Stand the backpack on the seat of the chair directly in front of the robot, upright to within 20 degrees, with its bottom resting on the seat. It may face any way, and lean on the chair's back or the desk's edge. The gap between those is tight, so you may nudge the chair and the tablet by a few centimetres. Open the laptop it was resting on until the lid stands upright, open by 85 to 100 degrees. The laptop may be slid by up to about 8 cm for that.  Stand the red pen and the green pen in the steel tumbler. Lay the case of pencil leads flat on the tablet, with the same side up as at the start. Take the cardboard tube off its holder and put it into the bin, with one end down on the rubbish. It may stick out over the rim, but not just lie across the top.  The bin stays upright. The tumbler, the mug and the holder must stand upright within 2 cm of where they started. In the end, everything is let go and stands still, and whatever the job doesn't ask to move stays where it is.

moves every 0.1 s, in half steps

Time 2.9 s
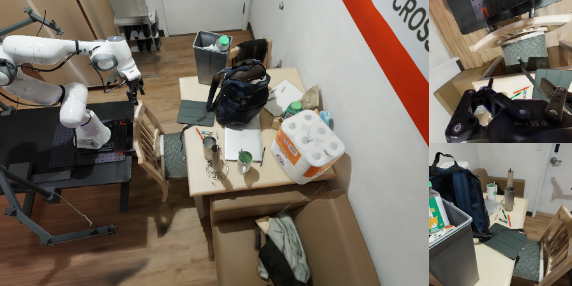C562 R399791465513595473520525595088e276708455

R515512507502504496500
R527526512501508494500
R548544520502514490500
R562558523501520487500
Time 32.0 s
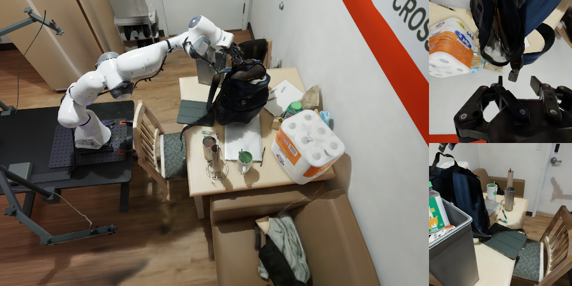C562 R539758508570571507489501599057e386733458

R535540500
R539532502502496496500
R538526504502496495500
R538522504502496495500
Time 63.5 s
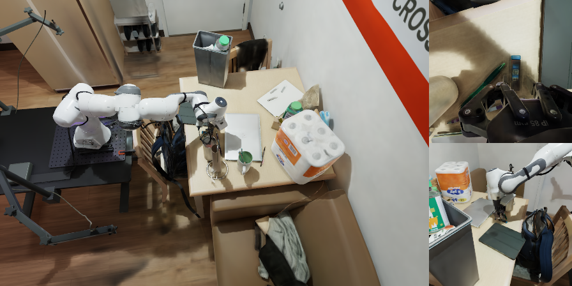C562 R491873463481598503517501599040e396761434

R514520498498496495500
R514520498498496495500
R514516498499496493500
R512512497501496494500
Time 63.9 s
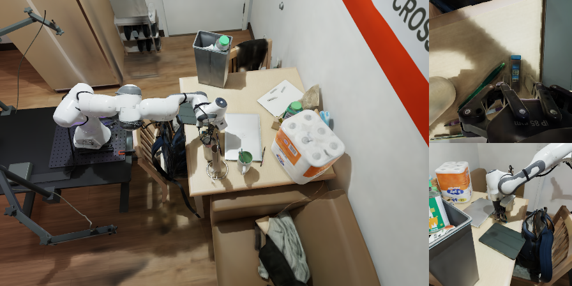C562 R491875463481598503517501599040e397763435

R513508495501496494500
R511506494498496495500
R511506494498496495500
R511506496498496495500
R509506495500496496500
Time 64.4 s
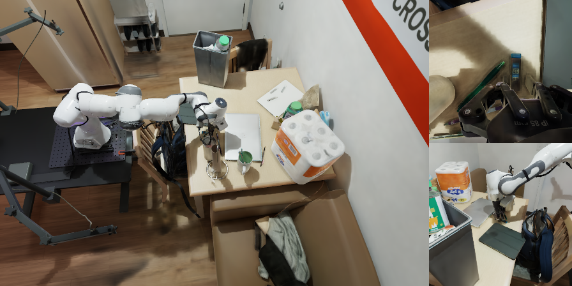C562 R492875463482598502517501599040e397763435

R506506496
R503504497
hold
hold
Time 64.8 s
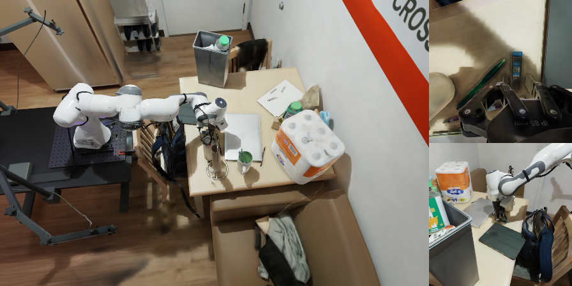C562 R492876463483599502515501599040e397763435

R501502498500500500460
R500502500500500500460
R498502499500500500463
R496504498500500500473
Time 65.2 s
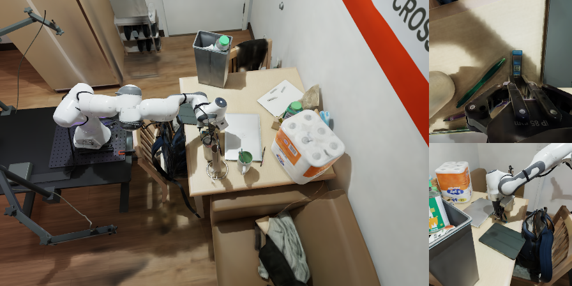C562 R493875463484599502515501599018e397763435

R496504498500500500482
R496504498500500500482
R496504498500500500482
R496504498
R496504498
R496504498
R496504498
R496504498
R496504498
R496504498
R496504498
R496504498
R496504498
R496504498
R496504498
R496504498
R496504498
R496504498
R496504498
R496504498
R496494498
R496482498
R496456500
R494430504
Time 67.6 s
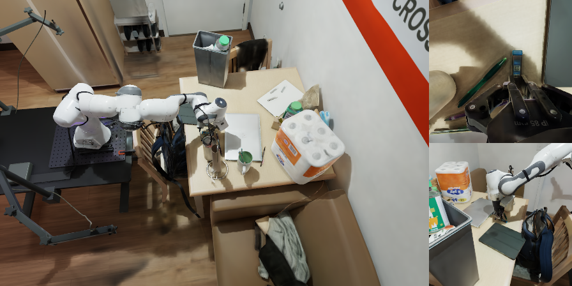C562 R493875462484599502515501599018e397762435

R481420533
R465416559
R459428561
R450442572496502505490
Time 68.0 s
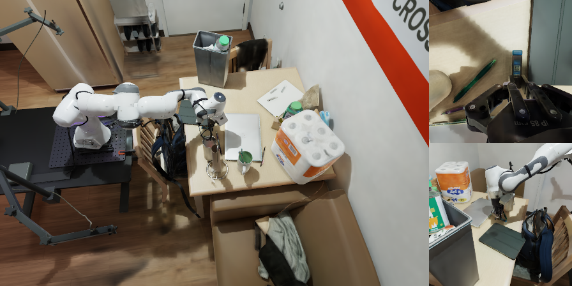C562 R492868469485599503513499599018e396758435

R447452575496504505490
R444456585496504505490
R457462566497504503490
R458460569496504500490
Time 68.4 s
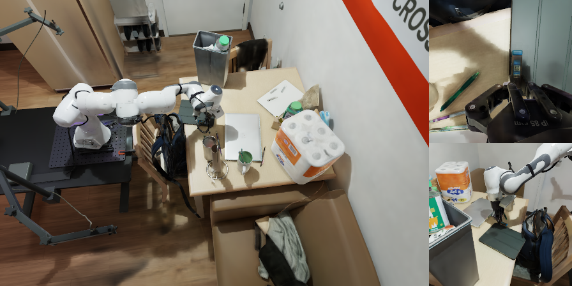C562 R486866480483599503513499599018e395754437

R456458572496504500490
R451456583496506500490
R458458564496504500490
R459462567496504500490e485446537
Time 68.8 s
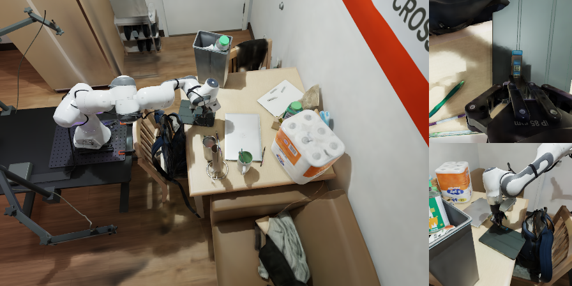C562 R482865490484599503513499599018e394751439

R458464569496504500490e485448539
R456466568497506501490
R461482557495506502490
R468496542495506502490
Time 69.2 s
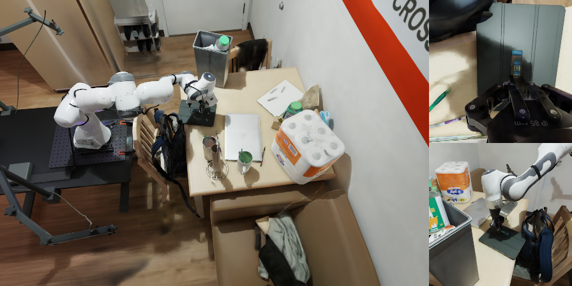C562 R477865500484599503512499599018e394749443

R478496525497508501490
R486502511497508501490
R491504505497508501490
R494506504497506501490
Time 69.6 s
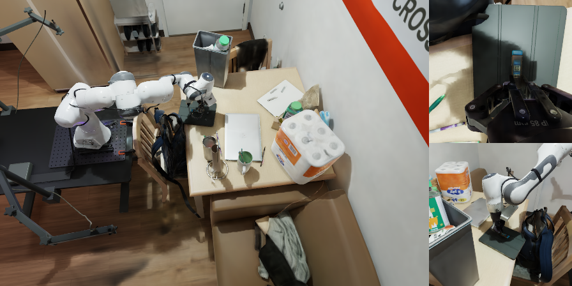C562 R476868501484599502512500599018e394750444

R494506508499506502490
R494506513499506502490
R496506514499506502490
R499504513
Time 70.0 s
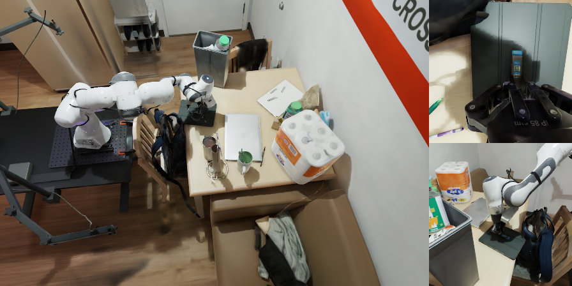C562 R475871501483599502513500599018e395751444

R500502511
R501498512
R503496512
R503496512
R503494512
R503494512
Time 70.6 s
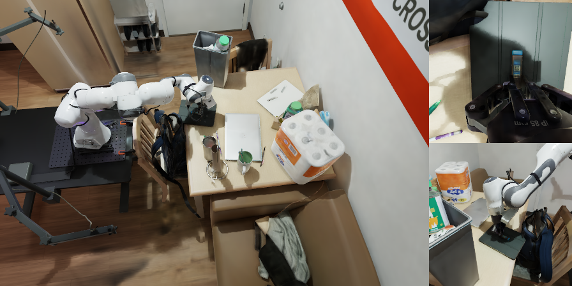C562 R475872501483599502513500599018e395751444

R503494512498506499520
R504494511498504499520
R502494510498504499520
R501494513500504500512
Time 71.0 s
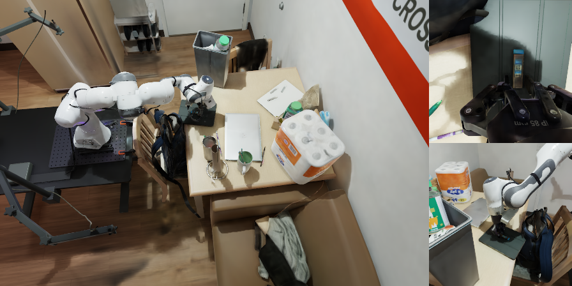C562 R475873500484599502514501599037e395751445

R500492515
R499492513
R500492504
R501492494
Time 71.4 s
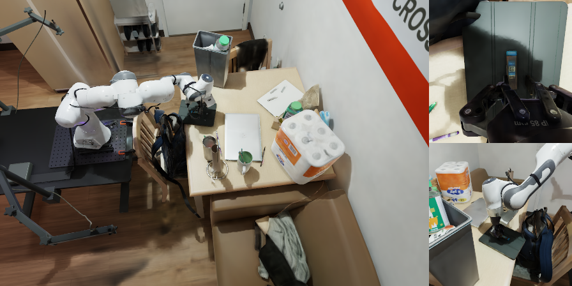C562 R475872504484599502515500599038e395751447

R501492487
R501494487
R498494490
R496494494
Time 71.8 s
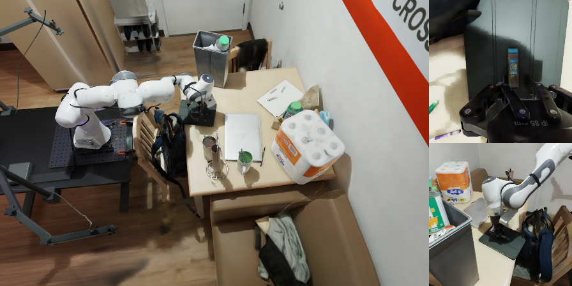C562 R476872503484599502516500599038e395751446

R494494495
R493496497
R492498499
R491498500
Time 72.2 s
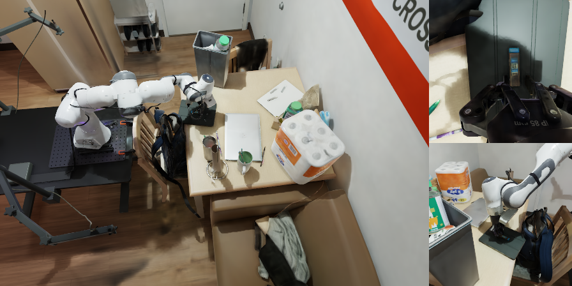C562 R476872502484599502516501599038e395751446

R493498501
R493498501
R495498502
hold
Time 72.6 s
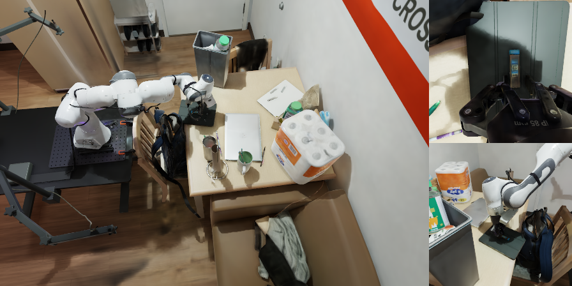C562 R475872502483599502516501599038e395751446

hold
hold
hold
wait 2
R502476501
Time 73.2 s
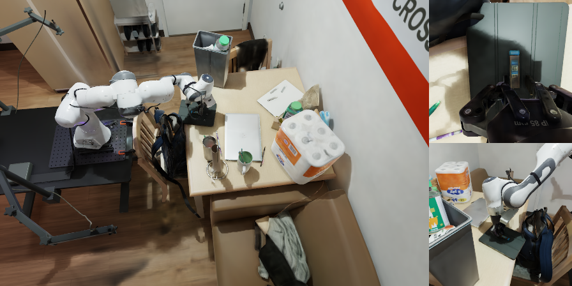C562 R475871502483599502515500599038e395750446

R502450501
R509432495496490500500
R514426489492482499500
R525446483486468496500
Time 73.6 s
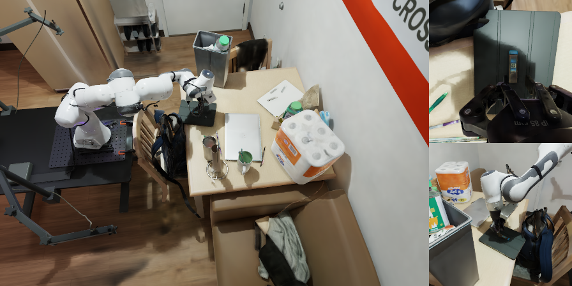C562 R475863502483599500510502600038e394747446

R538470480485460495500
R550492477481454494505
R559506476478450490505
R565512477477448487505
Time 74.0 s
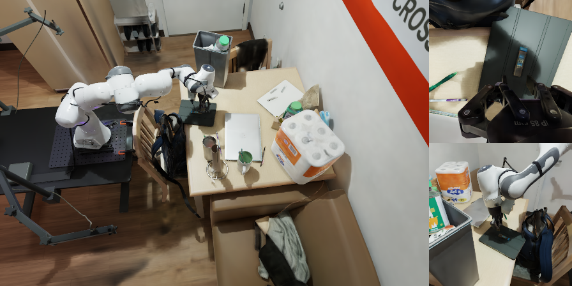C562 R479858498486599490487508599043e393745449

R570516477477448487500
R570518477480448486500
R571518475480448486500
R571518475481448485500
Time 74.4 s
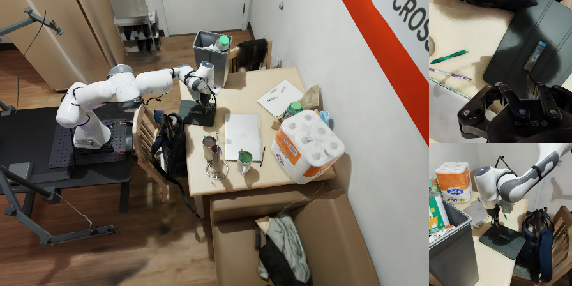C562 R485858495495598479462517591044e394746452

R573516478481448483500
R574516481485448480505
R574516483486448478505
R571516484486446478505e501504512
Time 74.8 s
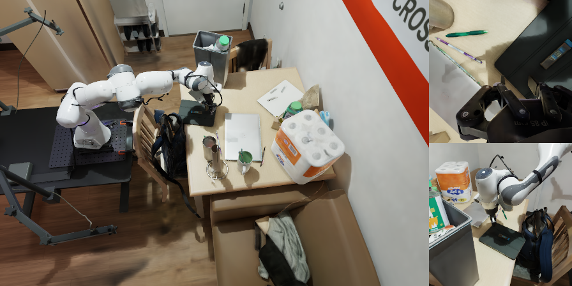C562 R492858491508596473442526577050e394747452

R565516483486446478500e500500509
R563512482487446476500
R558506482487444476500
R557498482489444475500
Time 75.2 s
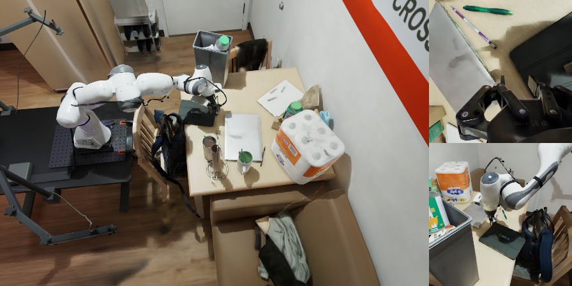C562 R501860489523593473427535559050e394747451

R553496480491444476500
R549496478493444477506
R547496478493444477506
R546498481495444476505
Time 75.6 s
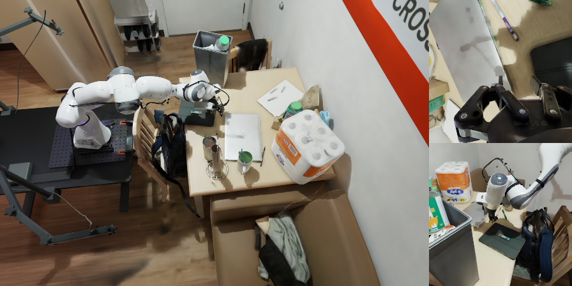C562 R508859485539590479418544537057e393746447

R544498485497444477500
R543500487499446478500
R543502488499448478500
R542514495499454482500
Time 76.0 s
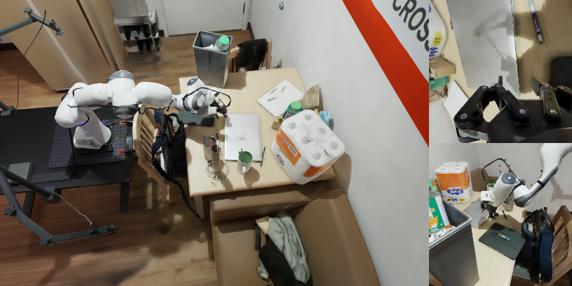C562 R514858481552585490417553516057e393746442

R541528501500460485500
R537542510500472489500
R539546515501482492500
R538546517501488492500
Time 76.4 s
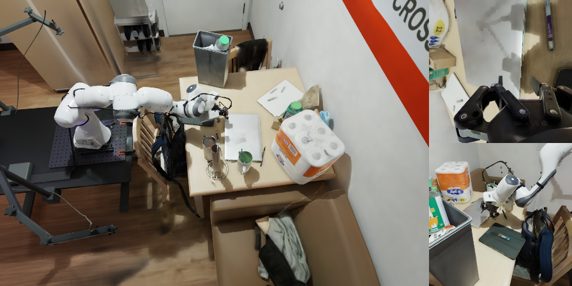C562 R516861479555584495417555506057e394750439

R537540519501490492500
R535536520501492492500
R533532519501492492500
R533532519501494494500
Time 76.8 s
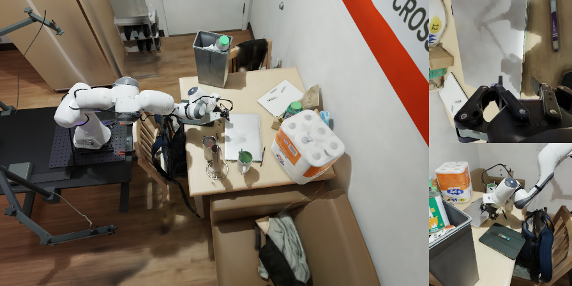C562 R518865479555583497417555506057e395753439

R533532519501494494500
R531530518501494494500
R529526519501494494500
R524522520501494494500
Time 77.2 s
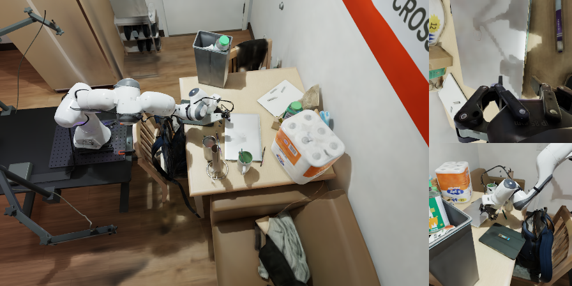C562 R519867479555583497417555505057e396756439

R521518521501496494500
R520516520501496494500
R520514520501496494500
R519514515501496494500
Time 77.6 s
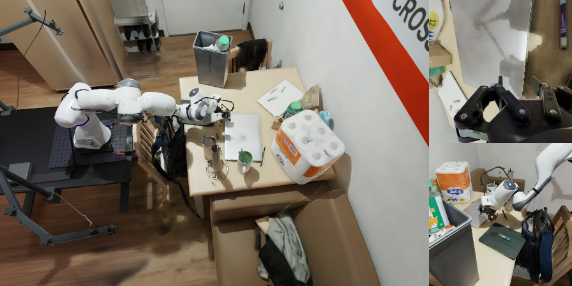C562 R520868481556583498417556504057e396758440

R516510509
R511504500
R505498498
R502494496
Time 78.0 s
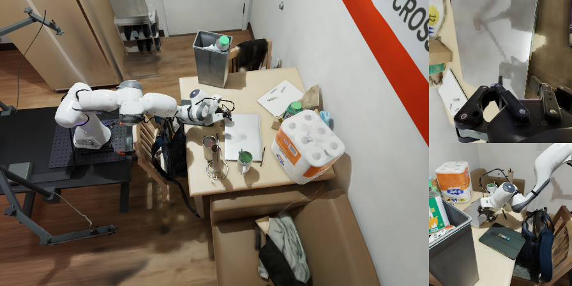C562 R522869482558582499418558503057e397761441

R499494497
R496496498
R496498500
R494498499
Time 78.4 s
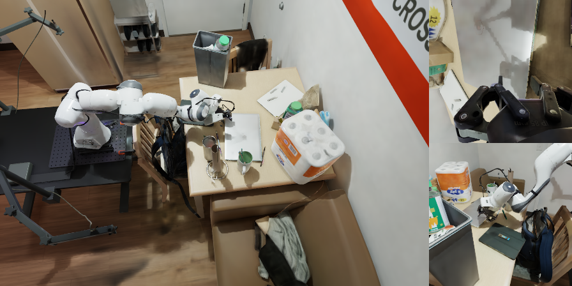C562 R523869482558581499419558504057e397761441

R494498499
R494498499
R494498499
R494498499
R496498498
R498498499
R503498499
R507498499
R510500498
R514500498499502502500
R519500497
R522502499
R522504499
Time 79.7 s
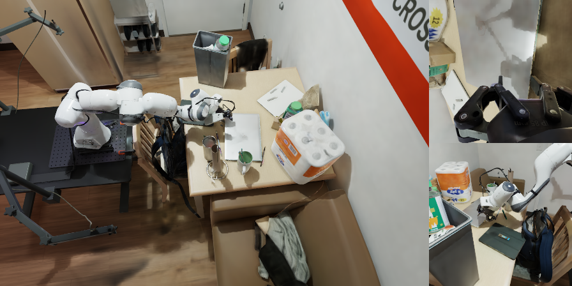C562 R524868481559581498419559504057e397761441

R523508502
R521510503
R523508502
R523504502
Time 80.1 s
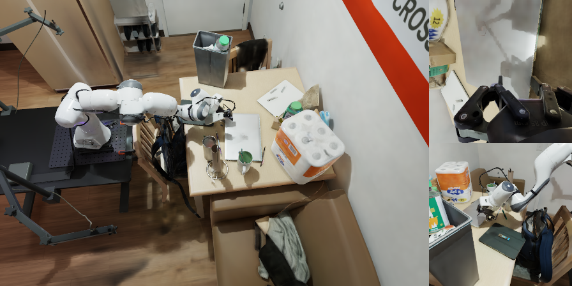C562 R524868481558581498419558504057e397761442

R523498502
R525492503
R526486501
R528476502
